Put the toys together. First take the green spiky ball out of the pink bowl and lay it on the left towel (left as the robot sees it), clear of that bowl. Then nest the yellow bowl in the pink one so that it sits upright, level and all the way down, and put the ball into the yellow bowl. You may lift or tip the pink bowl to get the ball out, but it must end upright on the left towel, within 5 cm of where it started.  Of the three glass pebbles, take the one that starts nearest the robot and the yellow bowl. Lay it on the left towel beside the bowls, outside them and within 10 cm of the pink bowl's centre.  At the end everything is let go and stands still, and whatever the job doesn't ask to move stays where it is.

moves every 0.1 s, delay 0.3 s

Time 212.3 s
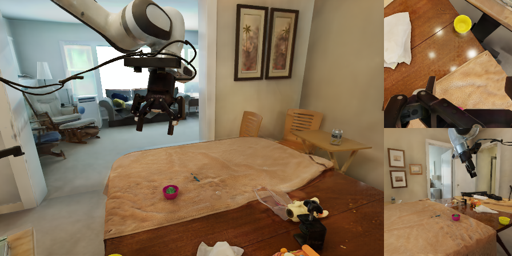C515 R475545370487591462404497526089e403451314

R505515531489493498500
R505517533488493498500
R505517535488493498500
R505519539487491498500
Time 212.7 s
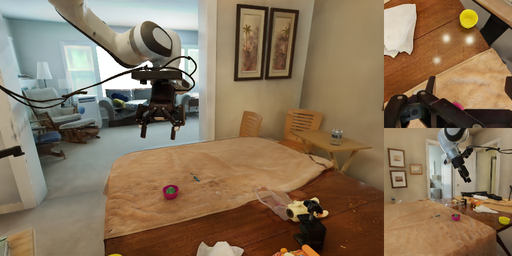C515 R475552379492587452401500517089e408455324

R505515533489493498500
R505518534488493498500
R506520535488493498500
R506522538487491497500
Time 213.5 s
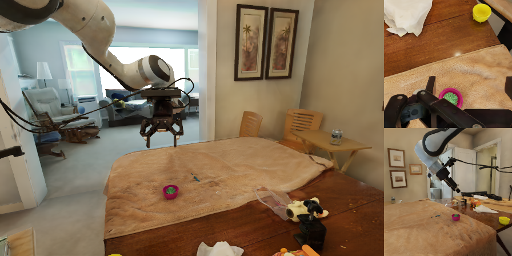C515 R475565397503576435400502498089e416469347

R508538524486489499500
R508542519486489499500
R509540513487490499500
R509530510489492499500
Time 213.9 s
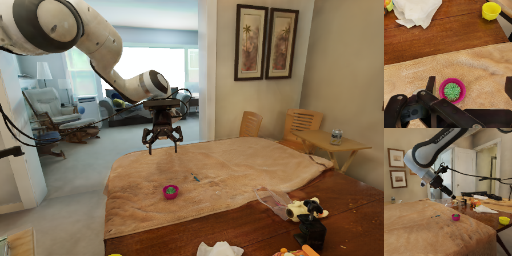C515 R475576405512567427401503487089e418481359

R509522505491493500500
R509515503493494500500
R509511501494495499500
R508508500495496499500
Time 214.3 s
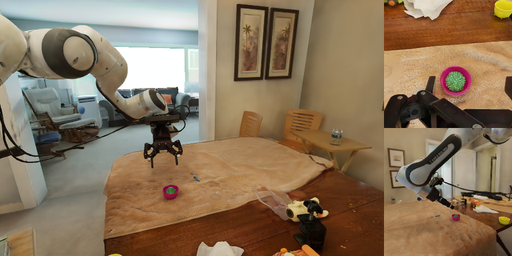C515 R476588407519559421402502478089e419492366

R507507501496496499500
R506505501496497499500
R506505502497497499500
R506505502497497499500
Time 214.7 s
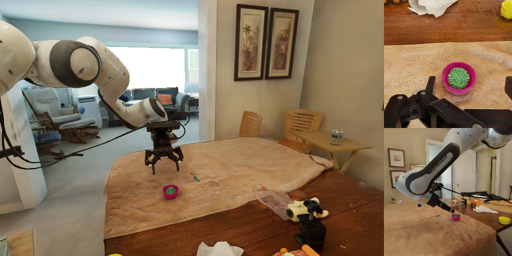C515 R477594406522555419403500474089e419496369

R507505501497497499500
R507504502498497499500
R507501503499497499500
R506499504
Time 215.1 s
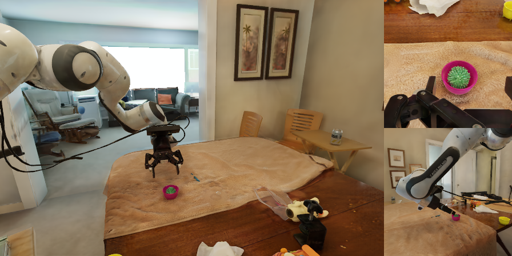C515 R477596405523553418404499473089e419498370

R506497505
R506497505
R506497505
R505498504
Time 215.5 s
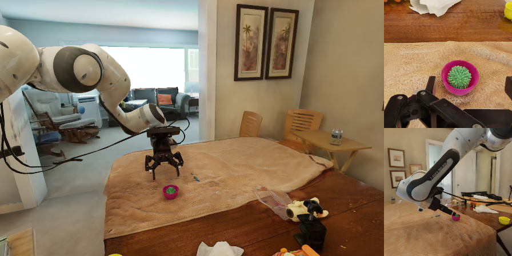C515 R477598404523552418404499472089e419499370

R503499503
R502500502
hold
hold
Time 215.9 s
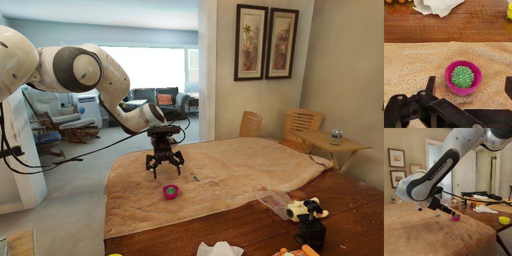C515 R478597405525552418404500471089e419499370

hold
hold
hold
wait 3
R500503497
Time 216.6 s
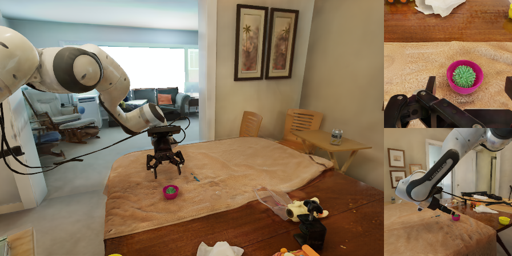C515 R479597406526552418405500470089e419500370

R501507494
R503515487
R505522481
R505523478
R505521476
R503515479
R501510481
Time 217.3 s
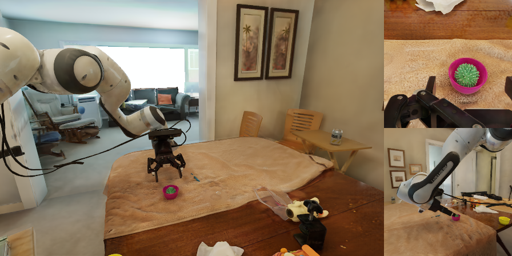C515 R480601404526552418405500469089e419501370

R499505486
R497501490
R497499492
R496498493
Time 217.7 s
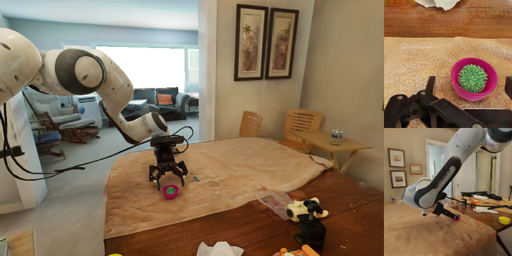C515 R482606399526551418405498469089e421501370

R496498494
R496498493
R497497494
R497497495
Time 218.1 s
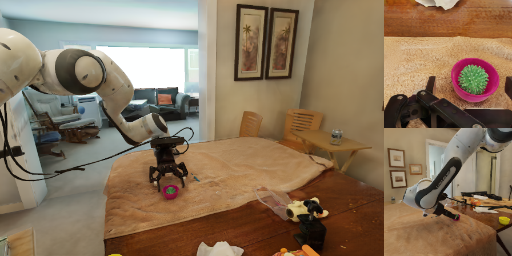C515 R482607399526551418405499469089e421501370

R497497497501501500460
R498498499500500500460
R499500500500500500460
R500501501500500500460
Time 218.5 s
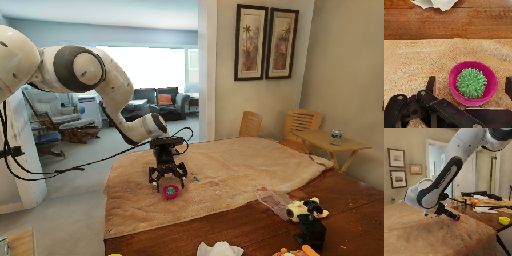C515 R482606397526551418405500470086e421499369

R500502501500500500460
R500502501500500500460
R500502501500500500460
R500502501500500500460
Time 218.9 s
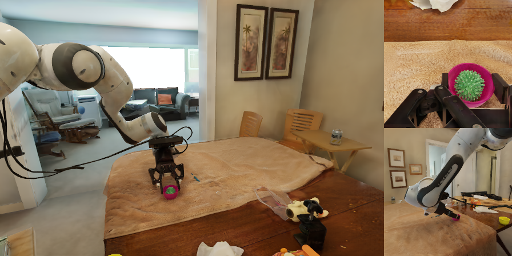C515 R481606397526552418405500470059e421498369

R500502501
R500502501
R500502501
R500502501
R499498501500501499490
R497494500500502498490
R491487498501504494490
R486481496502506491490
R475481493504509487490
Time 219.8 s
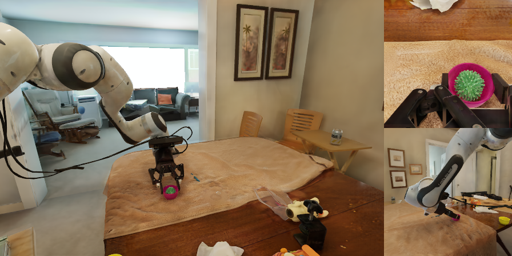C515 R481606397526552418404501470059e421498368

R465482489505511484490
R458486486505512482490
R456490484505512482490
R461493484505511484490
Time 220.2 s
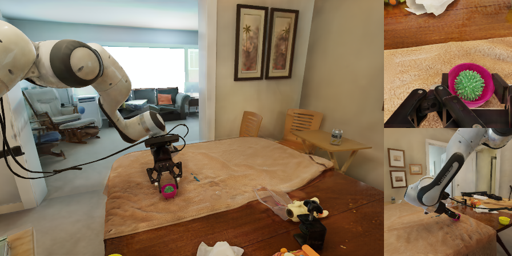C515 R478604397526552418403513478059e419495368

R468494485505510487490
R480493488510519472490
R489492491515529457490
R494492493518536445490
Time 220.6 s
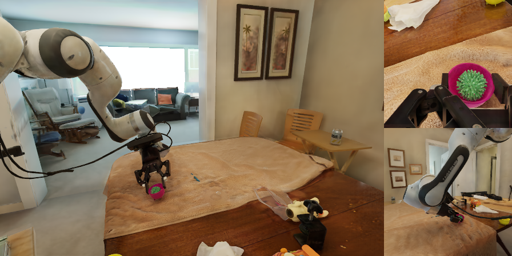C515 R468603394527551418405529487059e415490367

R496492495520540440490
R496492496520541438490
R496492497520541437490
R496493498521541436490
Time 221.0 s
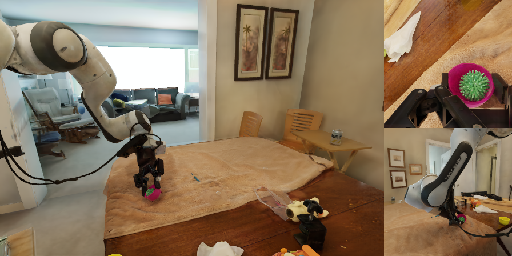C515 R465603392526551418434571523059e411488367

R496494499521541436490
R496494499521542436490
R496495499521542436490
R497496500514530455490
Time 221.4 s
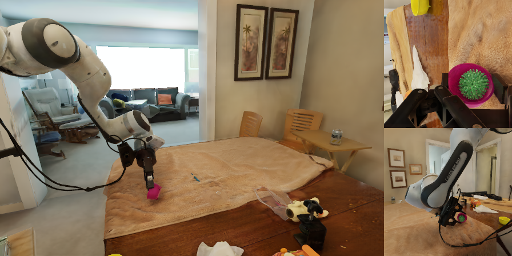C515 R465603392526551418495585552059e406488368

R498497500508517474490
R498498500503508489490
R498499500501504496490
R504496502500501501490
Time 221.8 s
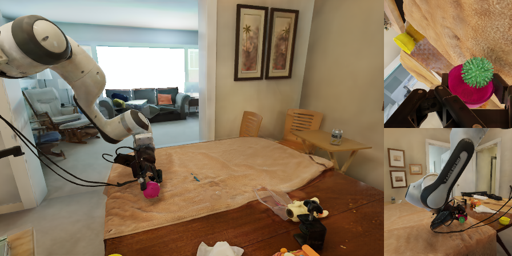C515 R464602392527551418562556555059e400488369

R509493504499499505490
R517490508497495510490
R523488511496493514490
R525488512495492515490
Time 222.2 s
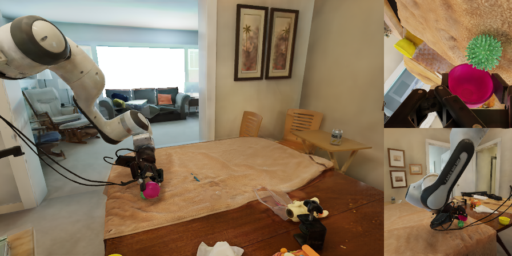C515 R465602391527551418565553554059e400488370

R525488511495493514490
R519490507489483529490
R512491505483472544490
R506493504479464556490
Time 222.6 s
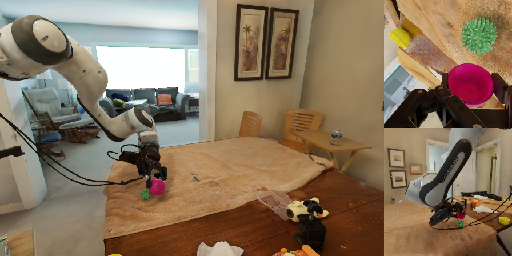C515 R470600394526553419555561558059e402488370

R503494503478461561490
R502493503477459564490
R502492502477459565490
R502490501477459565490
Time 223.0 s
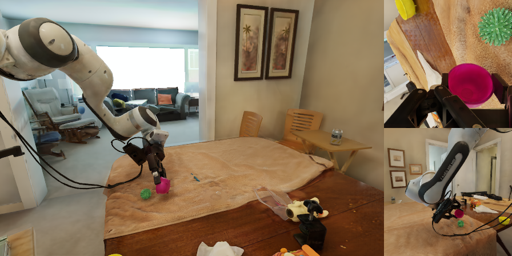C515 R473599394526553419502583555059e406489369

R502490501477459565490
R503489501478459566490
R503488501478459566490
R507489502483469550490
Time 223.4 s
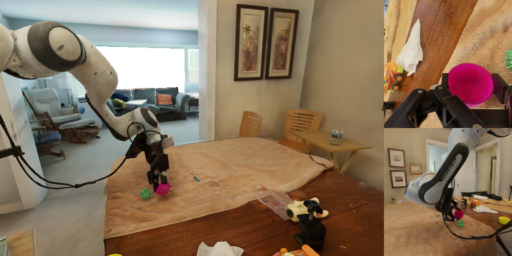C515 R473600395526552419432569523059e411490368

R511490503488479533490
R516493504491486523490
R519496506492488519490
R516497505493492513490
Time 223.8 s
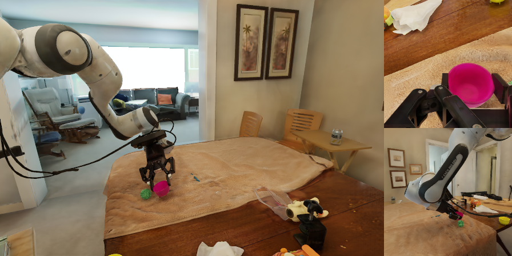C515 R474601395526553419405528488059e415490367

R515501506494494511490
R514504506494494510490
R512503505495495508490
R510503504495496506490
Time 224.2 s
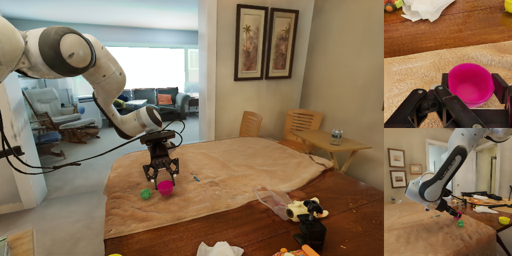C515 R478601396526553419403510476059e418491366

R508503504496497505490
R507503504496498505490
R506501504496498504490
R506502503497498503490
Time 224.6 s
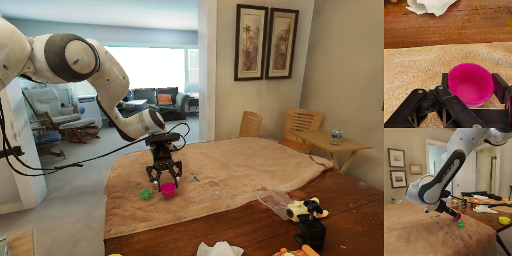C515 R480603396526553419404505472059e419494367

R506502503497499502490
R505501502497499502490
R505500503497499502490
R505499503498499502490
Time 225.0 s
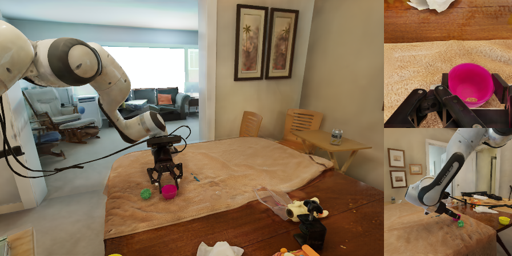C515 R480605397526553419404502471059e420496368

R505499503498499502490
R505499503498499502490
R505499503498499502490
R505499503498499502490
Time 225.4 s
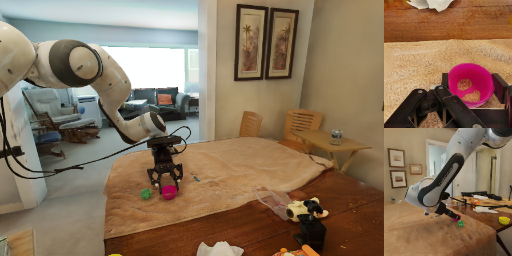C515 R480606397525552419404502471059e420497368

R505499502
R504499502
R503499501
hold
hold
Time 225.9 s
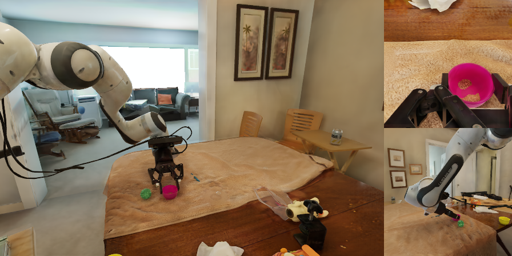C515 R481606397525552418404500471059e421498369

hold
hold
hold
hold
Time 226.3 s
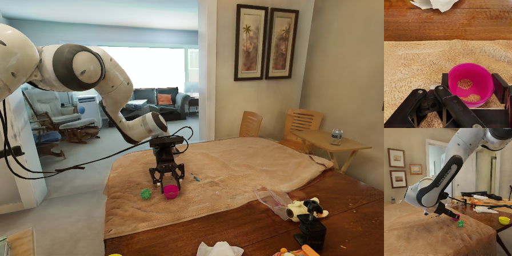C515 R482606397525552418404500471059e421499369

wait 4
R499499499500500500521
R499499499500500500521
R499499499500500500521
R499499499500500500514
hold
hold
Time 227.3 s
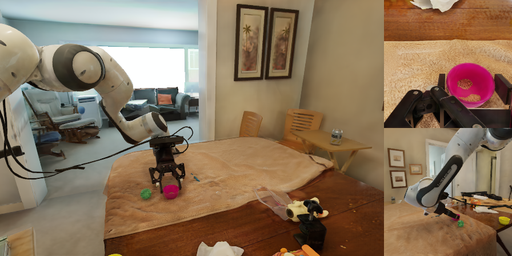C515 R482606397525552418404500470076e421499369

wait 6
R499494500501501500500
R499489500502502499500
R499475499504505498500
R498464498507509497500
R494459490511514496500
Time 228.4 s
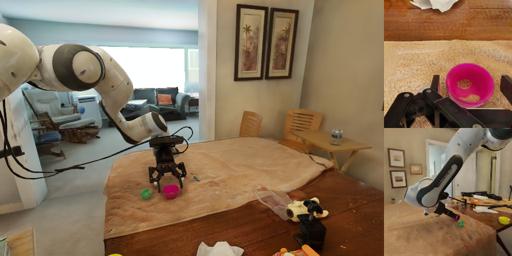C515 R482605397525552418404500470080e421497368

R490459482514519496500
R486469470516522495500
R484481462518523494500
R482494458519523494500
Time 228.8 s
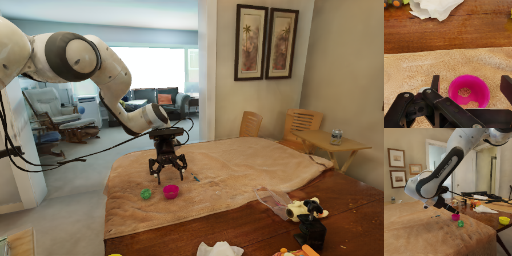C515 R482594397520557420402505479080e421490364

R479501455519522493500
R477503454519522493500
R476503454520523493500
R476502455520523493500
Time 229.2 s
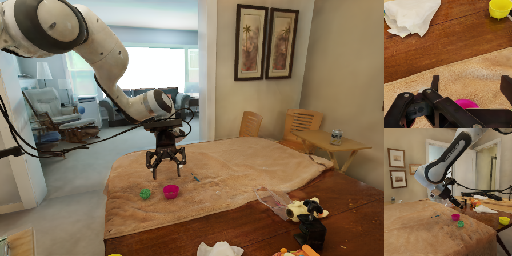C515 R479589388508566425401511499080e420478354

R477500456520523493500
R478500457520523492500
R478499458520523492500
R478499459521524492500
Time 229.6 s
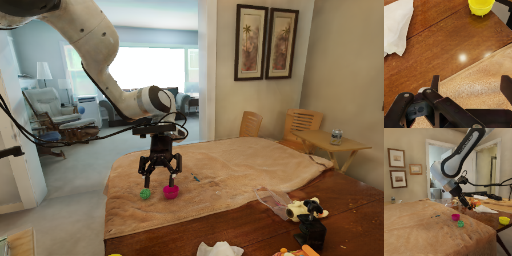C515 R474590374499577436404516521080e417466341

R479498460521524492500
R480498460521524492500
R481497461521523492500
R481497461520523492500
